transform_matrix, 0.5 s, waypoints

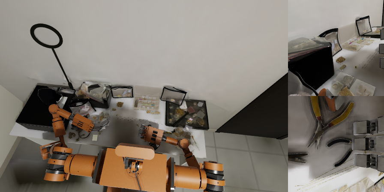R 312 -60 19, 20 -11 -97, -88 -46 -12, 52, tips -133 -50 133, -152 -109 131, -129 -138 130, -107 -165 118. L 413 424 151, 94 1 -34, 12 -94 33, 121, tips -132 38 143, -217 178 107, -192 209 105, -161 232 94. Camera -89 -36 1356, 53 4 -85, 10 -99 2
right matrix: 0.431 -0.880 0.197 0.312 -0.882 -0.457 -0.112 -0.060 0.189 -0.125 -0.974 0.019; gripper: 0.052; thumb: -0.133 -0.050 0.133; index: -0.152 -0.109 0.131; middle: -0.129 -0.138 0.130; ring: -0.107 -0.165 0.118
left matrix: 0.315 0.124 0.941 0.413 0.353 -0.935 0.005 0.424 0.881 0.331 -0.339 0.151; gripper: 0.121; thumb: -0.132 0.038 0.143; index: -0.217 0.178 0.107; middle: -0.192 0.209 0.105; ring: -0.161 0.232 0.094

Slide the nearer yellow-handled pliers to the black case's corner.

right matrix: 0.434 -0.896 0.090 0.309 -0.882 -0.443 -0.162 -0.067 0.185 -0.009 -0.983 0.010; gripper: 0.018; thumb: -0.134 -0.058 0.126; index: -0.119 -0.081 0.119; middle: -0.094 -0.106 0.118; ring: -0.075 -0.133 0.107
left matrix: 0.315 0.124 0.941 0.414 0.353 -0.935 0.005 0.422 0.881 0.331 -0.339 0.152; index: -0.216 0.178 0.107; middle: -0.191 0.208 0.105; ring: -0.160 0.232 0.094
